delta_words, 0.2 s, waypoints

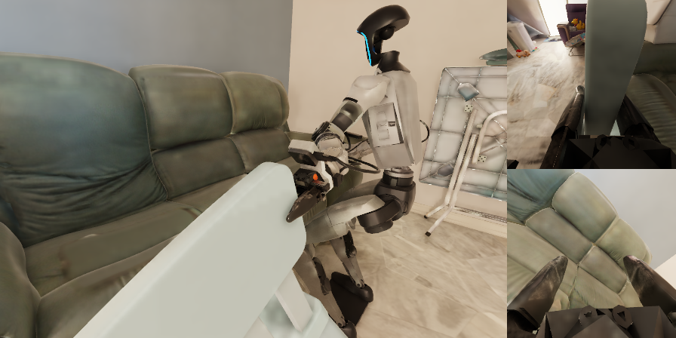R 275 213 1084, -82 -14 55, 49 -67 56, 77. L 46 189 356, -66 32 -68, -70 6 71, 33. Camera 902, 0 31 95, 100 -1 0

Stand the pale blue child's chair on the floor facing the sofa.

R right 0 open 1 L down 12 away 2 tipaway 1 close 33
